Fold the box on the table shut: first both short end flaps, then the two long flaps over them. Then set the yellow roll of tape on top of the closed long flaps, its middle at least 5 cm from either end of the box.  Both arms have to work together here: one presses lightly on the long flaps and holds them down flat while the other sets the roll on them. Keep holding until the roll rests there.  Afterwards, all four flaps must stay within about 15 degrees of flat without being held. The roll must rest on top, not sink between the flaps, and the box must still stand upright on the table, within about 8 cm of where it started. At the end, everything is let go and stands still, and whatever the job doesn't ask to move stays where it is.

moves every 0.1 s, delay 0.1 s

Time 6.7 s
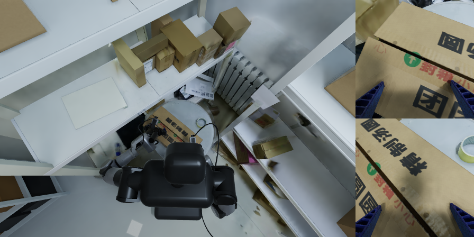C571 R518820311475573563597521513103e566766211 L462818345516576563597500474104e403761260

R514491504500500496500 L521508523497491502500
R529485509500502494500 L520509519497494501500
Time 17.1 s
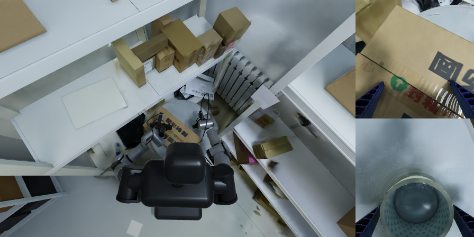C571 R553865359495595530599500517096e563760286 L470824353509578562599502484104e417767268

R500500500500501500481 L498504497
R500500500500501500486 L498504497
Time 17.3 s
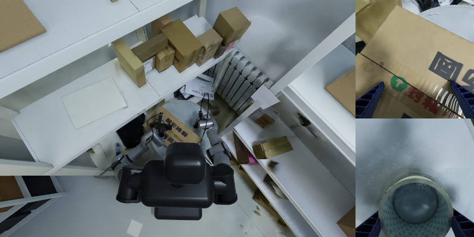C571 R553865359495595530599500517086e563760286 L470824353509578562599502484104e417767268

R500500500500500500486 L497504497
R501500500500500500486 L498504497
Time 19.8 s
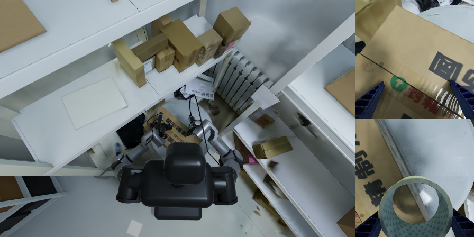C571 R530816333486595528590500544086e582762273 L470824353509578562599502484104e417767267

R464505456500489501490e502501496 L497504497
R471509463500491500490 L497504497
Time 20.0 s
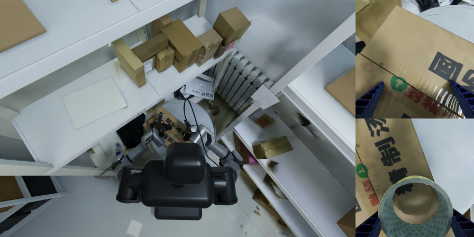C571 R522816324484595528586500550086e582763271 L470824353509578562599502484104e417767267

R474511470500494501490 L497504497
R483512479500497501490 L497504497
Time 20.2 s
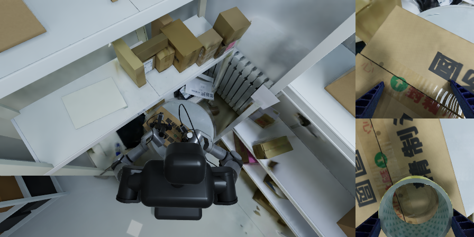C571 R517818318482595527583500555086e581764270 L470824353509578562599502484104e417767267

R490511487e501500499 L498504497
R495507495e504496504 L498504497
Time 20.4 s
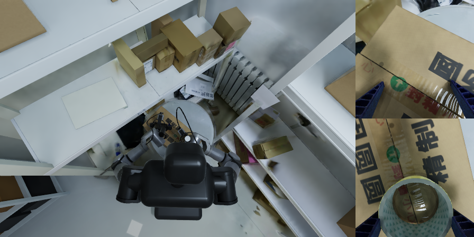C571 R514821314481595527583501556086e580765269 L470824353509578562599502484104e417767267

R499505499 L497504497
R500502500 L497504497
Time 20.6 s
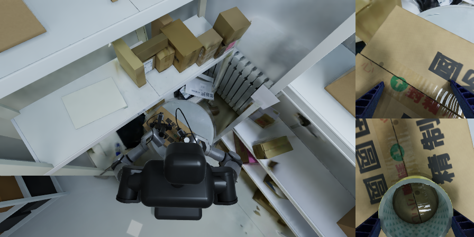C571 R513822313481594527582501557086e581764270 L470824353509578562599502484104e417767267

L497504497
L497505497
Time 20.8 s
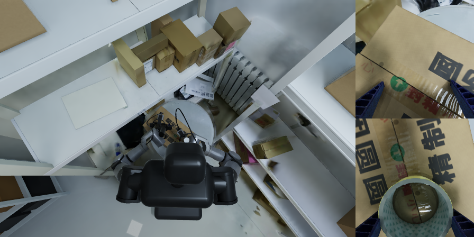C571 R513822313481594527582501557086e581764270 L470824353509578562599502484104e417767267

L497505497
L497504497
L497504497
L497504497
L497504497
R500501500500500500517 L497504497
R500501500500500500517 L497504497
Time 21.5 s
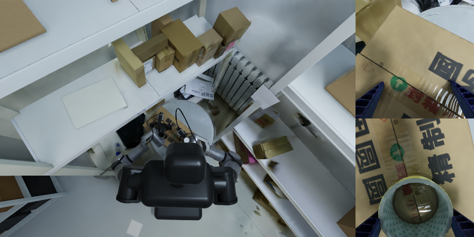C571 R513822313481594527582501557089e581764270 L470824353509578562599502484104e417767267

R500500500500500500513 L497504497
L497504497
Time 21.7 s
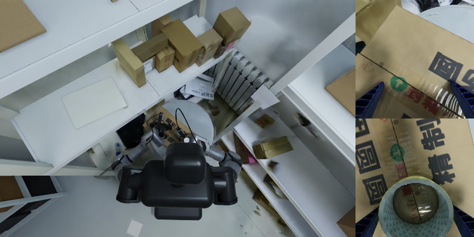C571 R513822313481594527582501557101e581764269 L470824353509578562599502484104e417767267

L497504497
L497504497
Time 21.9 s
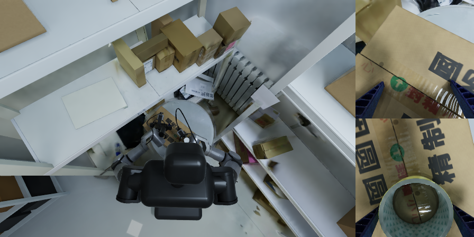C571 R513822313481594527582501557102e581764270 L470824353509578562599502484104e417767267

L497504497
R501488500 L497504496
R502475499 L497503496
R505467501 L496495495
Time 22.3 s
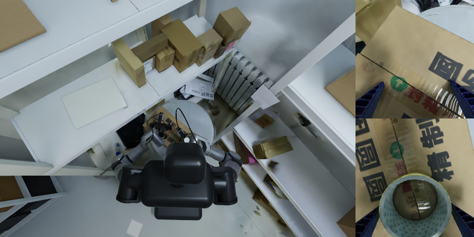C571 R514820312482595526582501557102e581764270 L470824353509578562599502484104e417767267

R510467501e514483518 L495488493
R516469502e522478519 L494476495
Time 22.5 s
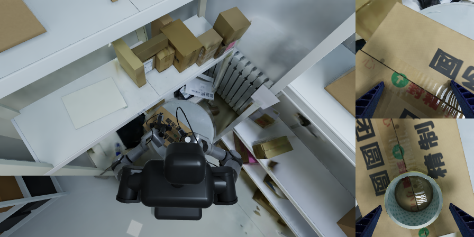C571 R515813312481595526583501556102e582762273 L470824352508579561599502484104e416767267

R520469503 L494468495
R516477502 L495473497
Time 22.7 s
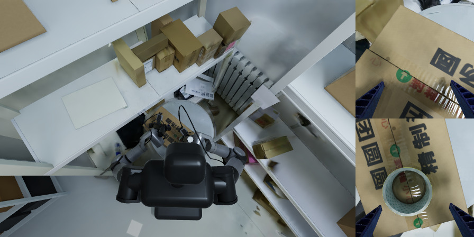C571 R520806312481595526582501557102e587757276 L468817350508579561599502485104e414766267

R510483502e517481511 L497481499
R505491501e512484510 L498490500
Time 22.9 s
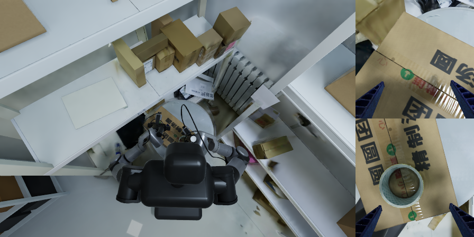C571 R522803312481595526583501556102e590755277 L468814349508579561599502485104e413766267

R501496502 L499495501
R498499499 L500498501
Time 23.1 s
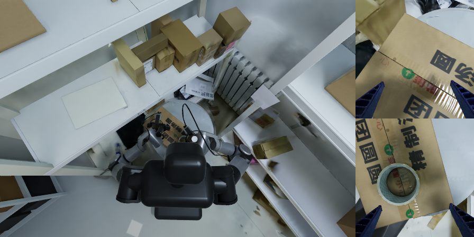C571 R524802313481595527583500556102e592752279 L467813349508579561599502485104e413765267

R498499499 L499498501
R498499500 L499498501
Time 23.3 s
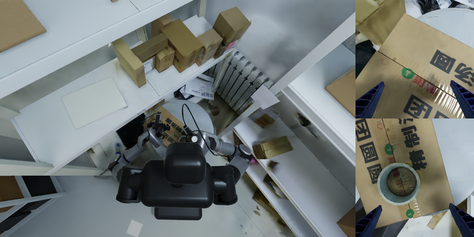C571 R523802312481595527583500556102e592752279 L467813349508579561599502485104e413765267

L499498501
hold
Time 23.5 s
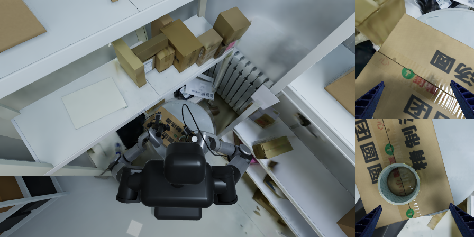C571 R523802312481595527583500556102e592752279 L467813349508579561599502485104e413765267

hold
hold
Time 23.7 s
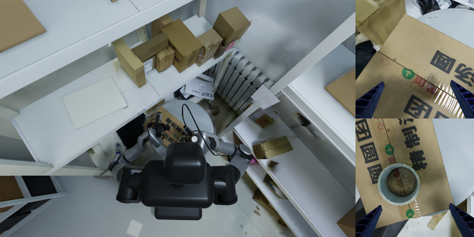C571 R523802312481595527583500556102e592752279 L467812349508579561599502485104e413765267

hold
hold
